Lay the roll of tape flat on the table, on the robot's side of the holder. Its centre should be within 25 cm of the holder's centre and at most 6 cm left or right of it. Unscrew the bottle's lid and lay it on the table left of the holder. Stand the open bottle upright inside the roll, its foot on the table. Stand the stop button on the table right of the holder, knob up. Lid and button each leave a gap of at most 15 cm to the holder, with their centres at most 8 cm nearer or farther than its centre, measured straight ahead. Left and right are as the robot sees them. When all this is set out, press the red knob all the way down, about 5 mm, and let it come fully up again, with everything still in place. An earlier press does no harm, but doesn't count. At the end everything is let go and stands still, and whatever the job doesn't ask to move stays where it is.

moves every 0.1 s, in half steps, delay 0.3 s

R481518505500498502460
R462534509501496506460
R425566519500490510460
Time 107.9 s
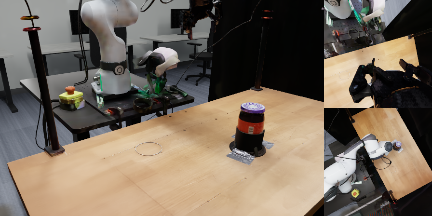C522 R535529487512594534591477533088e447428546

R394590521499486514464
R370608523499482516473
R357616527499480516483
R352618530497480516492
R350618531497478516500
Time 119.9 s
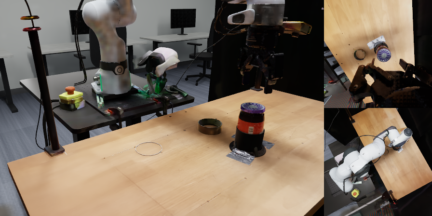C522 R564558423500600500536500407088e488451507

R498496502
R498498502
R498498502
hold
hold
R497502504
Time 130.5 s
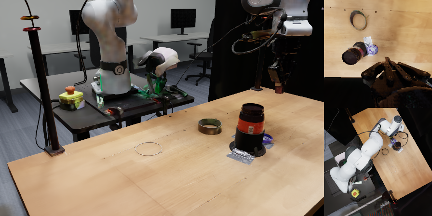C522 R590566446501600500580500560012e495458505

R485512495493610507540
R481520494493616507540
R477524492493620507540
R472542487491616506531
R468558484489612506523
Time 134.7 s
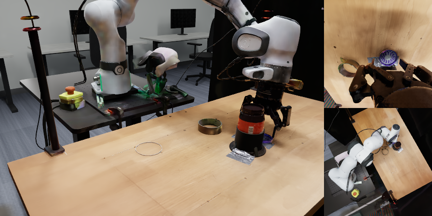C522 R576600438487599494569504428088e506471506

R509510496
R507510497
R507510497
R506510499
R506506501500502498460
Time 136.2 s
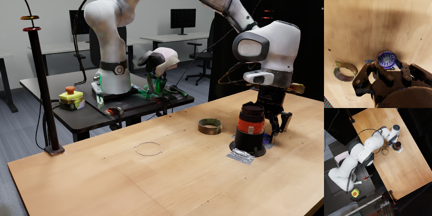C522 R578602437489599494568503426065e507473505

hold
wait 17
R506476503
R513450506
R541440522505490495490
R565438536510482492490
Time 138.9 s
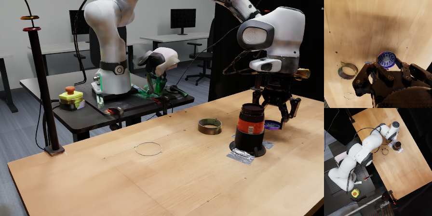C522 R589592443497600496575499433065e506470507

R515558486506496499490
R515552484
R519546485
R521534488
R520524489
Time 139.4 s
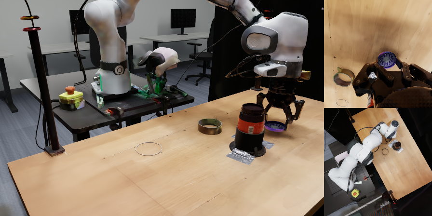C522 R592598446498600499578501437065e508473507

R520516489
R518512489
R518512489
R516514491
R514512490
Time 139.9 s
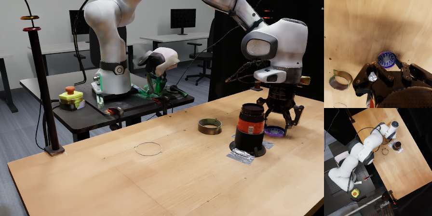C522 R592601446498600499578501437065e509476506

R510510492
R507504495
hold
R497500506
R495500507
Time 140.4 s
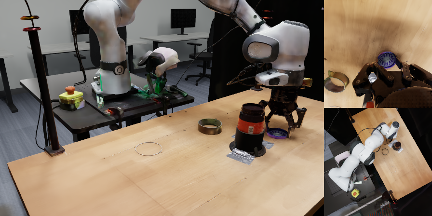C522 R595602444500600500579500438065e509478504

R495500507
R495500505
R495500505
R495500503
R495500503
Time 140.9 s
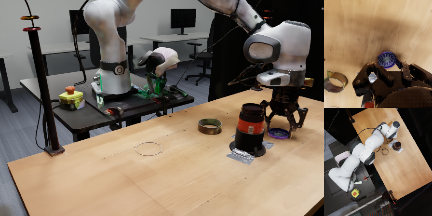C522 R595602444500600501579500438065e509479504

R495500503
R496500501
R496500501
R496500501
R496500501
R496500501
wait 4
R498500502498500500524
R498498502498500500524
R498468502498498500524
R501436496498496500517
R505386493498466498508
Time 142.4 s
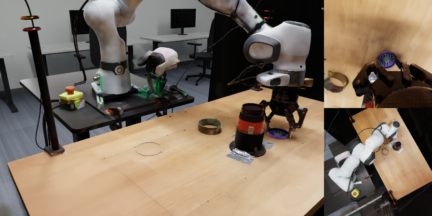C522 R594603445499600501579502438072e509478504

R503350492498436498500
R501328494498410498500
R495322495498396500500
R477332483498388500500
R460346472498386500500
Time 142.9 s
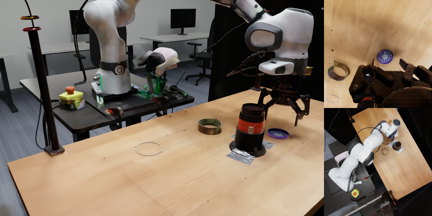C522 R595588445500600501591501459088e506471505

R430382450498394500500
R407412432496404499500
R387448418496422501500
R377470414496434501500
R381486417496442501500
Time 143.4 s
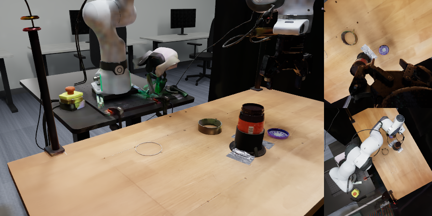C522 R589562441500600502597499525088e496459505

R389494421494448499500
R420516438494460499500
R447538454492470497500
R479558472492480497500
R498572479491488496500
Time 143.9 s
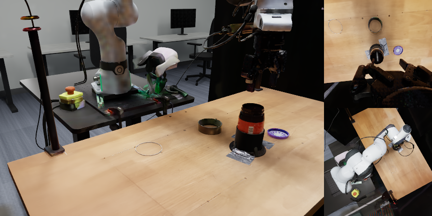C522 R566561427498600504583499556088e487453502

R510580479490492498500
R515584476490494498500
R515574472492496499500
R518560471492496497500
R518534471491496496500
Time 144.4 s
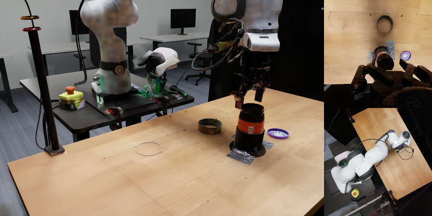C522 R561575427498600504579499562088e486455499

R518512469491496496500
R516498468491496496500
R516492468490496498500
R516490468490496498500
R516490468490496498500
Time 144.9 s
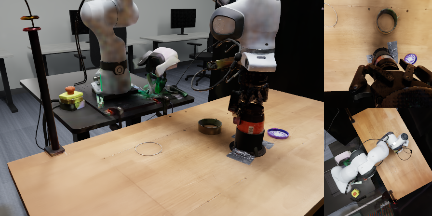C522 R561584428498600505579499562088e488459497

R515492474492498497500
R513496482
R508502489498502498460
R505504493500502500460
R503506496500502500460
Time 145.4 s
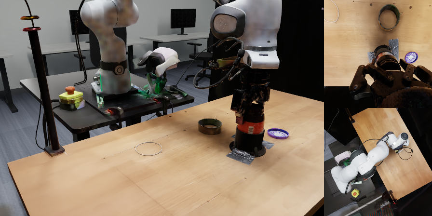C522 R563582425499600500577500564088e488459496

R500504498500502500460
R500504502502502500460
R500504502502502500460
R500504502502502500460
hold
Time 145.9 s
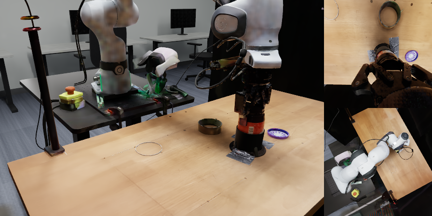C522 R563582424500600500577500564072e488460496

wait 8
R500504502
R500504502
R500504502
R497476504
R495446505
R495412505
R495378505
R492348511
R489330516
R461354560496500497490
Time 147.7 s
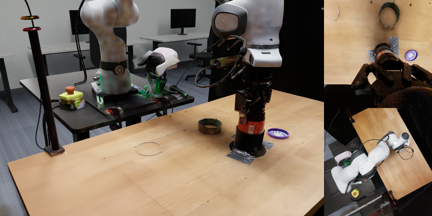C522 R563580423499600501577500563072e487458496

R432384603495500495490
R401426651493502493490
R382452680494502491490
R376492678488502486490
R378520667485502483490
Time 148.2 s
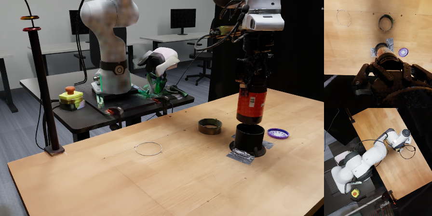C522 R561560427500600498577502564071e481449504

R400546624483504483490
R423560588485504483490
R448550551488504488490
R467536526491502492490
R480510511493502495490
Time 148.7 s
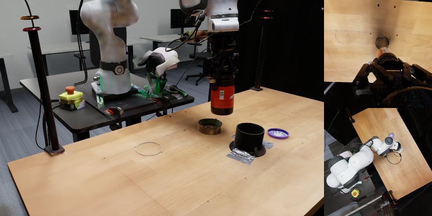C522 R545568453507599491577501564071e470435520

R488492498493502495490
R491482494492502497490
R489478494494500497490
R489478496494500497490
R491478496
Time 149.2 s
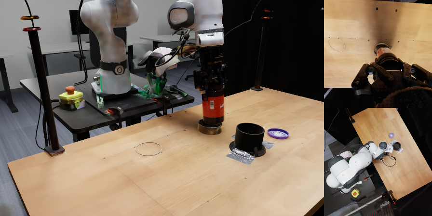C522 R542576457509599489577500563071e470435520

R490478498
R489480502
R493484505
R495488505
R497496504
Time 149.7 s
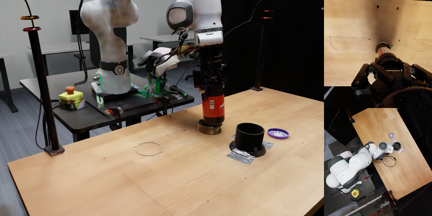C522 R541574456510599487578500563071e469435521

hold
R500504498
R503504496
R503504496
R503504496
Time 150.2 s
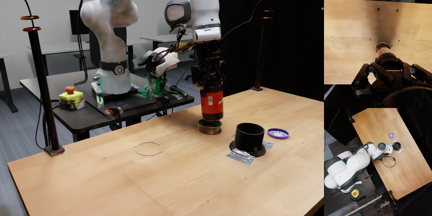C522 R540572457511598486578500563071e467434523

R505504497
R502512500500500498490
R500520502498500498490
R497526508
R492532511
R495532507507500505490
R500530502512500510490
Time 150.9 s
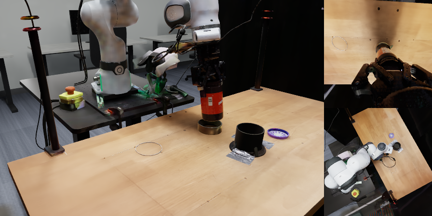C522 R540574457511598486577500563071e468434523

R507530493518500515490
R515528486521502518490
R517528485520502514490
R519530485516502511490
R514532490511502506490
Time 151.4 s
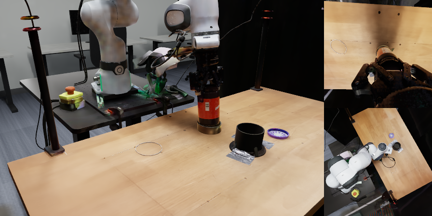C522 R538578458506599492577501564071e470436520

R509534496509502506490
R505526497508500503490
R504516499506500503490
R505508497
R503504496
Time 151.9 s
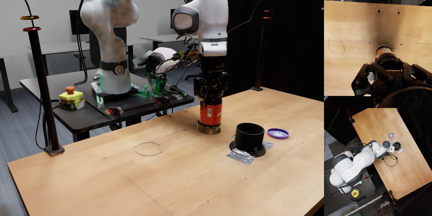C522 R540583457502600497577501563071e474439515

R502504498
R502504498
R500504500
hold
hold
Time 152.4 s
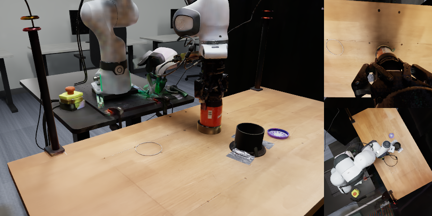C522 R541583456501600497577501564071e474439514

R500504502
R500504502
R499504504
R499504504
R499504504
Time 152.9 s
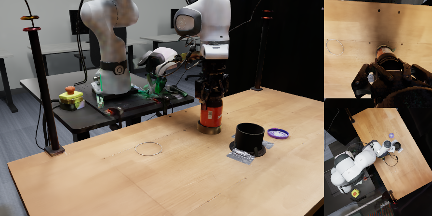C522 R541583456501600498577500563071e475440514

R499504504
R499504504
R499504504
R499504504
R499504504
R499504504
R499504504
R499504504
R500502502500500500517
R500498502500500500517
R500470502500500500517
R500442502500502500511
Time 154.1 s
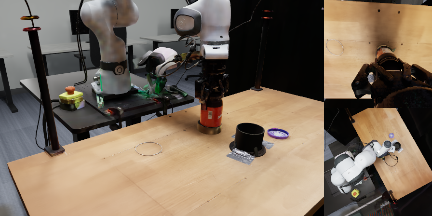C522 R541583456501600498577500563071e474440514

R492392501
R483348503
R442338526
R405346552496502499500
R357386567498512500500
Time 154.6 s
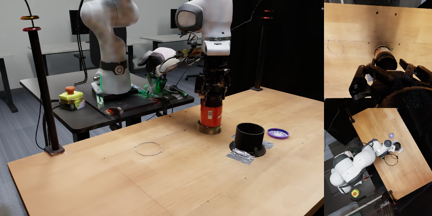C522 R542578457501600500578499563088e472438517

R325420576500520502500
R305452568500530502481
R298470560500536502481
R298478556502540500483
R303482555502542500493
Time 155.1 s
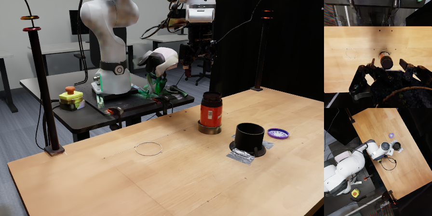C522 R526557464500600501581499558087e457429536

R307482556500544498500
R311482555500544498500
R313484555500546500500
R313484555498544502500
R313486553498546502500
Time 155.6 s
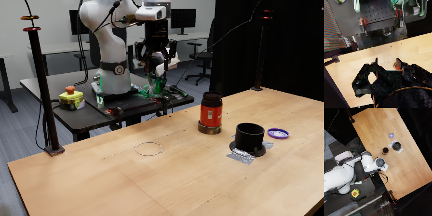C522 R491556472498600506593500537069e442429557

R315488553498548502500
R317490554500552502500
R319492556500556502500
R321494557500562502500
R324496559502568500500
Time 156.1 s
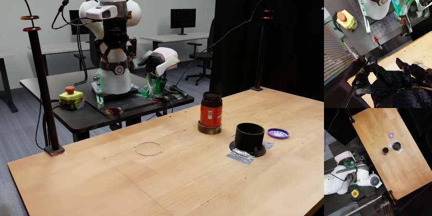C522 R454554482500599511600499504069e439436580

R332504565504574501500
R339510570506578499500
R349526580511580496500
R357538590515582495500
R374556601520580489500
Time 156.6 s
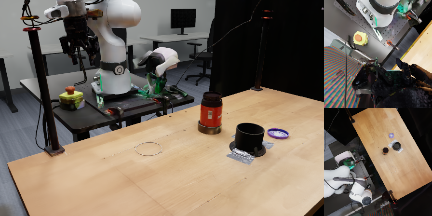C522 R425553491506599512594498466069e448441589

R385570607525578488500
R402574600523568488500
R414572592522558490500
R432558573521544494500
R443546557519532497500
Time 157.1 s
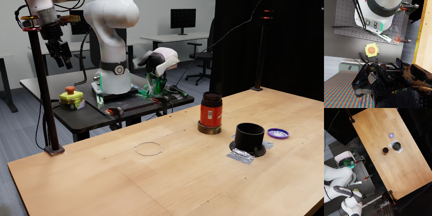C522 R404561508522597513567494426069e455436580

R459530535514520503500
R470518521509514504500e473494481
R480510511507510505500
R485504505505508507500
R485504503503506507500
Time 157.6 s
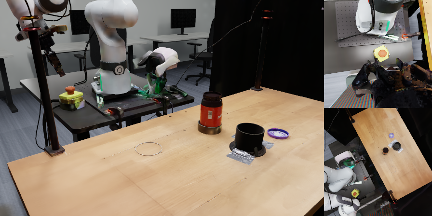C522 R395569519532593515549498413069e447431566

R487504502503504507500
R489502502503504507500
R494500501
hold
hold
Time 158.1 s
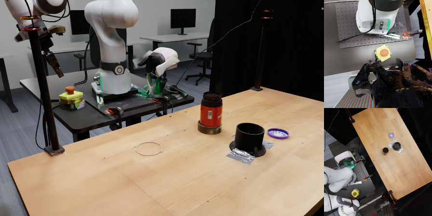C522 R394570520531594516546500411069e446430566

hold
hold
R513522504498500498500
R524544511
R536564517
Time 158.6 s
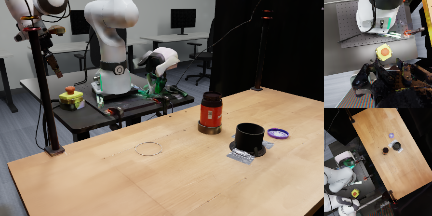C522 R393570520530594517546501411069e445430566

R539574521503498494500
R534572523503498494500
R527566521505496495500
R521558520503496496500
R519554518
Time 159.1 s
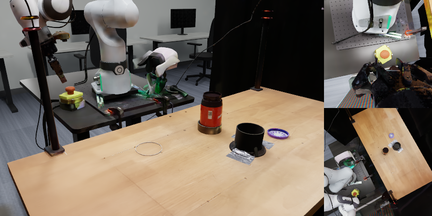C522 R398578521530594515544500410069e442430563

R516540513
R512526510499498494500
R509516506499498494500
R508512503499498496500
R506510503497498495460
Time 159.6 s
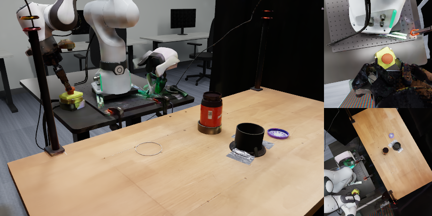C522 R400585523530594517545502411069e437429556

R506508503497498495460
R506508503499498496460
R503506505498498498460
R502504502500498498460
R502502502500498498460
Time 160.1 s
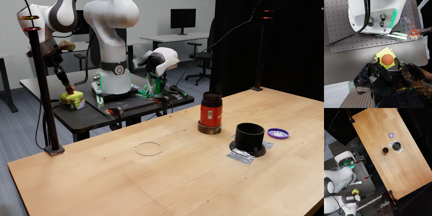C522 R401586523531594516545501411047e436429554

R500500502500500500460
R500500502500500500460
R500498500
R500498500
R500498500
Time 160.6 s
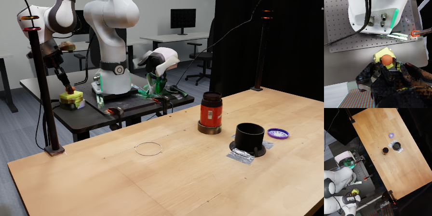C522 R401587523531594516546500411042e437429554

R500498500
R500498500
R500498500
R500498500
R500498500
R500470500
R500442500
R505402485500492502490
R508372467497486506490
R516360424489470514490
R526358391484454519490
R547372375484440521490
R569384368484432521490
